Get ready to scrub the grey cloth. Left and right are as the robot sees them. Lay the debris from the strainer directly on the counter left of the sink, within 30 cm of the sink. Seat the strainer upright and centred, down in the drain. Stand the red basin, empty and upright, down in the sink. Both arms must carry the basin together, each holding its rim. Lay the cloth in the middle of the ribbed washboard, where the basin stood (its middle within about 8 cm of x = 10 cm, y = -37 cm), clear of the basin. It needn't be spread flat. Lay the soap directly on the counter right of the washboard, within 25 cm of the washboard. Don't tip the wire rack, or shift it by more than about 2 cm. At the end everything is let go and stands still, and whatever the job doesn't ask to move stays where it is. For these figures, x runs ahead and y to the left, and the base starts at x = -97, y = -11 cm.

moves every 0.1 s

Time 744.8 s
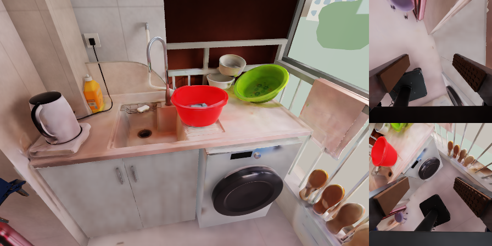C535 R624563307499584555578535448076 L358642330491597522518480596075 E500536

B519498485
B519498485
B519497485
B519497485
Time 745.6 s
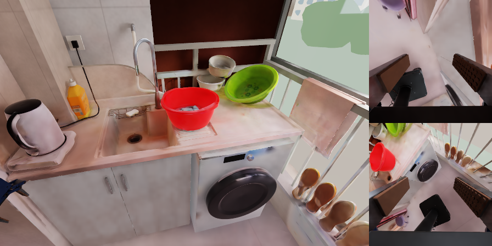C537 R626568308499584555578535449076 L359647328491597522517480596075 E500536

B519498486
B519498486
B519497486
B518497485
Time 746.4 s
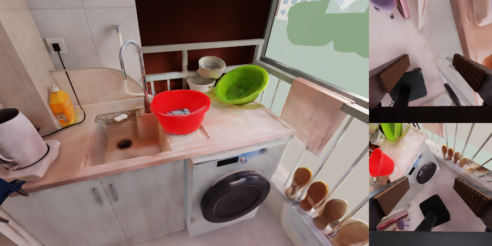C536 R631561308499584555578535448076 L364640329491597522518480596075 E500536

B519498485
B519498485
B519498485
B519497486
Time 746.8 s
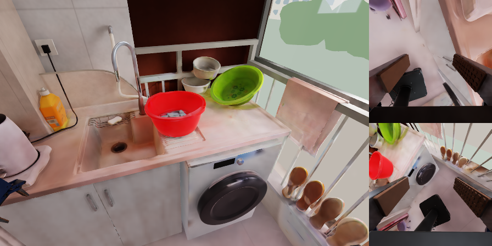C536 R625565307499584555578535449076 L358644327491597522518480596075 E500536

B519497486
B519497485
B519498485
B519498485
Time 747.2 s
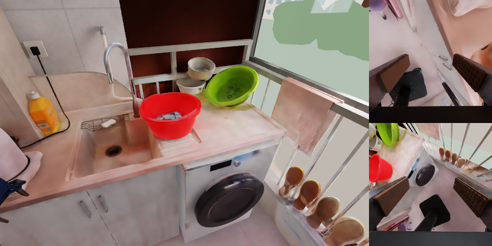C535 R627566307499584555578535448076 L361645329491597522518480596075 E500536

B519498485
B519498486
B519498485
B519498485
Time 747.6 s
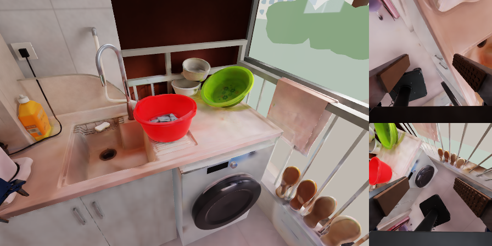C535 R628565311498584555579535450076 L361644326491597522516480597075 E500536

B519498485
B519498485
B519498486
B519497486
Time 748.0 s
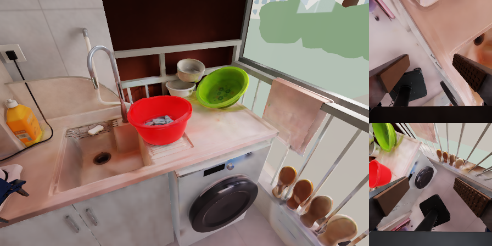C536 R627566310499584555578535449076 L360645330491597522517480596075 E500536

B518497485
B519497485
B519498485
B519498485
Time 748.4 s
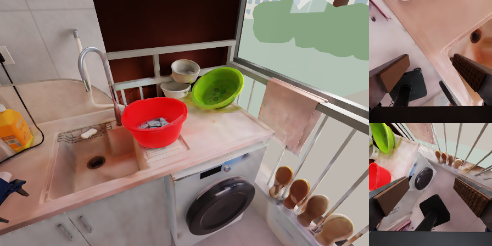C535 R628566309499584555578535449076 L361645329491597522518480596075 E500536

B519498486
B519498485
B519498485
B519498485
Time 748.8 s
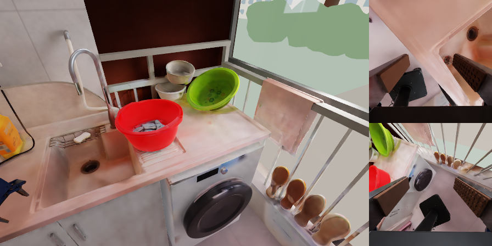C536 R623567310499584555578535448076 L356646331491597522518480596075 E500536

B519498485
B519498485
B519498486
B519498486
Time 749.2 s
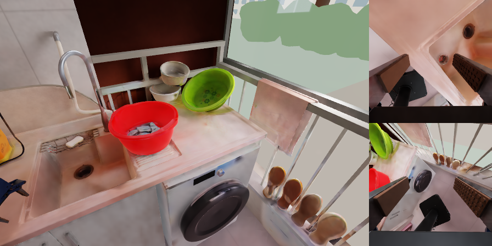C535 R625564311499584555578535449076 L358643331491597522518480596075 E500536

B519498485
B519498485
B519498485
B519498485
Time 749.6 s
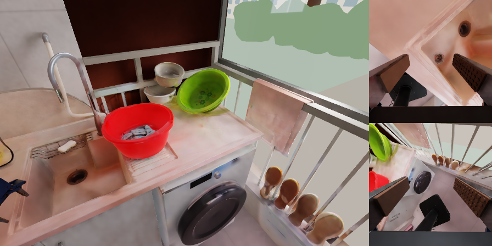C535 R628564309499584555578535448076 L361643330491597522518480596075 E500536

B519498485
B519498485
B519498485
B519498485
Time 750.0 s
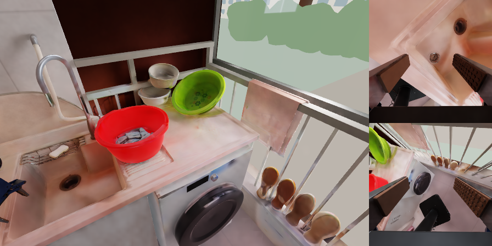C536 R629566307499584555579535449076 L362645326491597522517480596075 E500536

B519498486
B519498486
B519498486
B519498485
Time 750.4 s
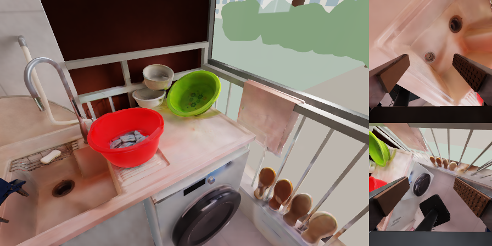C535 R628566311498584555579535449076 L361645329491597522517480596075 E500536

B519498485
B519498485
B519498485
B519498485
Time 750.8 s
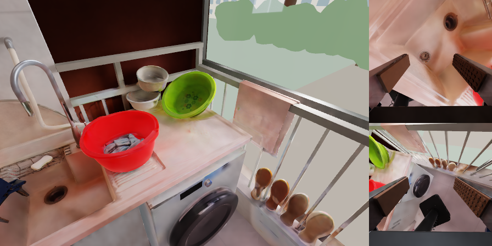C536 R625565310499584555578535449076 L358644330491597522517480596075 E500536

B519498485
B519498485
B519498485
B514498490
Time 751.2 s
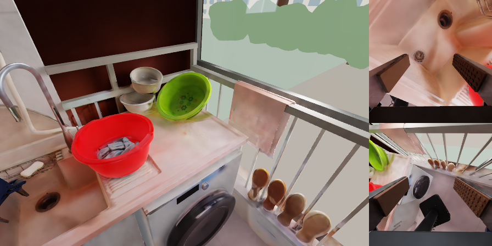C536 R628567307499584555579535449076 L361646326491597522517480596075 E500536

B509499494
hold
hold
hold
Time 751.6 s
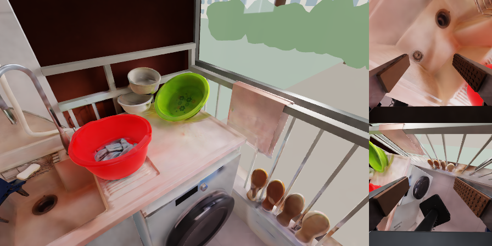C536 R627566308499584555578535448076 L360645329491597522518480596075 E500536

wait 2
L500506501499501500500
L500522502497505501500
L501543501495510500500
L505561495494514498500
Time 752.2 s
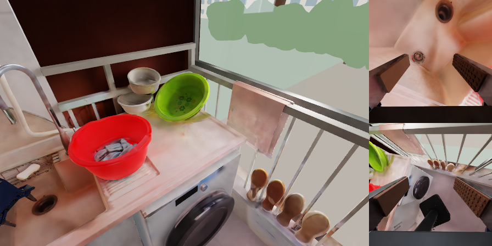C536 R627566308499584555578535448076 L361654330493598519526483595075 E500536

L509575484493515497500
L515580474492514496500
L519576465492513495500
L519561466494510495500
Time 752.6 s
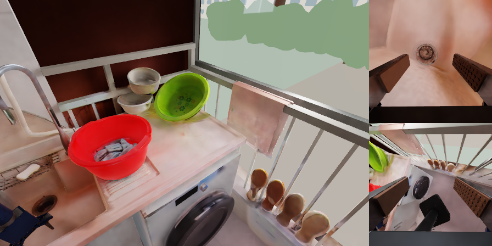C536 R627566308499584555578535448076 L366686321502599510546490588075 E500536

L512537475496505497500
L506514489
L501502498
L500500500
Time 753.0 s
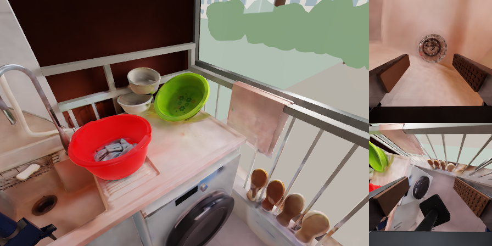C536 R627566308499584555578535448076 L369695315505600507550492586075 E500536

hold
hold
L500504501499502500460
L501508503499503501460
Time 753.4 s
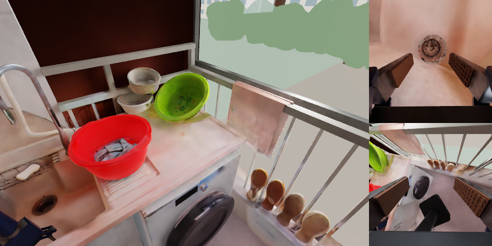C536 R627566308499584555578535448076 L369697316505600506551492586055 E500536

L502509504499504502460
L502509504498504501478
L502509504498504501495
L502509503498504502500
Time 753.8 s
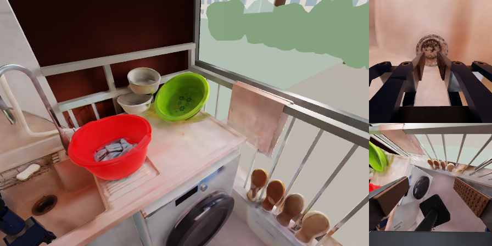C536 R627566308499584555578535448076 L369701317502600503556496583023 E500536

L502509504498504501500
L502508504499504501500
L501509503499503501500
L501511503499502501500
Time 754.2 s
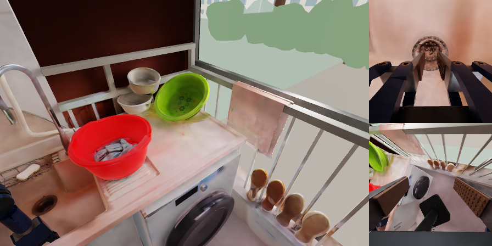C536 R627566308499584555578535448076 L369705318500600501561499579023 E500536

L501512501
L501513500
L501513500
L501513499
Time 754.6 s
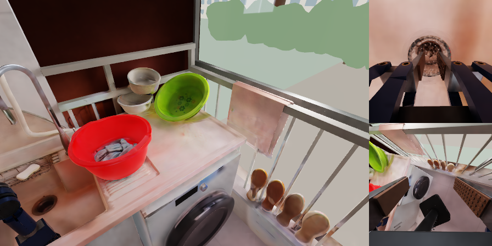C536 R627566308499584555578535448076 L370709319500600500561500579023 E500536

L500513499
L500513500
L501511500
L501509499
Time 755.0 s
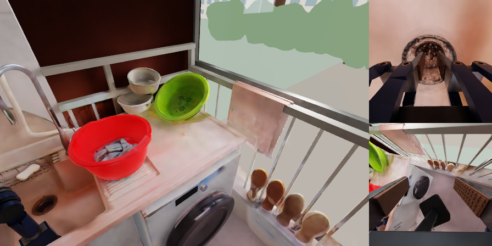C536 R627566308499584555578535448076 L370715318500600500561500579023 E500536

L500506499
L500504500
L500503500
L500503500
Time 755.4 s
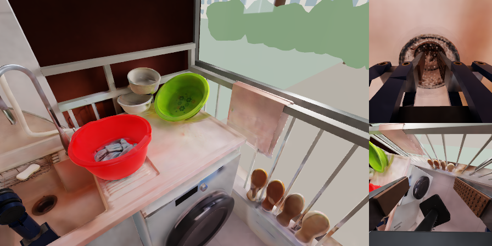C536 R627566308499584555578535448076 L370717318500600500561500579023 E500536

L500501500500500500484
L500501500500501500484
L500500500500501500488
L500500500500500500500 B500500500
